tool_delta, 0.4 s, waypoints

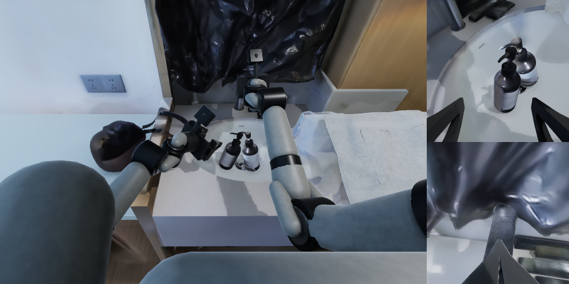R 113 370 663, -14 31 94, 99 0 15, 0. L -3 468 482, 62 46 63, 65 13 -75, 67. Base. Camera 538, 0 71 70, 100 0 0

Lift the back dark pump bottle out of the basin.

R506498472500499500500 L500500500500500500501
